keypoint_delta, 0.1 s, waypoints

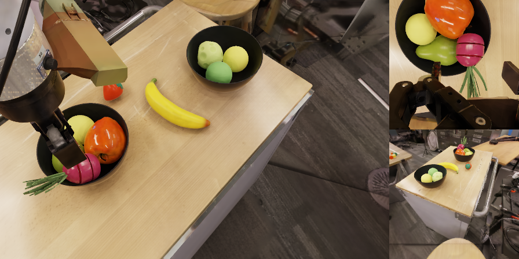R -195 389 186, -8 100 2, 58 6 -81, 77. Camera 553, 0 89 46, 100 0 0

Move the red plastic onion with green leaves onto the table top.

R497535491501501494499500504
